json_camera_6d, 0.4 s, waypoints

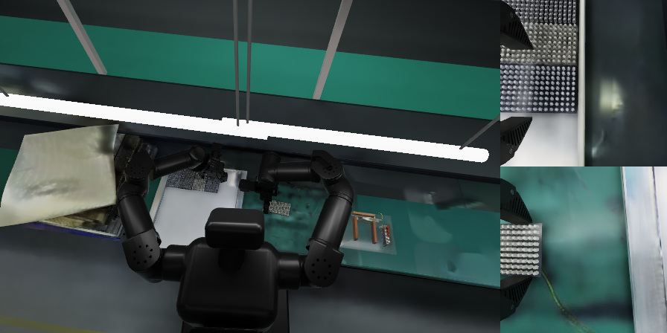R 92 193 1338, 9 54 84, 21 -83 51, 68. L -194 64 1389, -21 38 90, 97 21 14, 84. Camera 1260, 2 -51 -86
{"right": {"position": [0.092, 0.193, 1.338], "rotation": [-0.973, -0.132, 0.191, 0.214, -0.832, 0.513], "gripper": 0.068}, "left": {"position": [-0.194, 0.064, 1.389], "rotation": [0.138, -0.902, 0.410, 0.968, 0.210, 0.137], "gripper": 0.084}}

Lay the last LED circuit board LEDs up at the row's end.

{"right": {"position": [0.092, 0.169, 1.306], "rotation": [-0.972, -0.136, 0.190, 0.216, -0.835, 0.506], "gripper": 0.056}, "left": {"position": [-0.192, 0.051, 1.368], "rotation": [0.138, -0.902, 0.410, 0.968, 0.210, 0.137], "gripper": 0.090}}
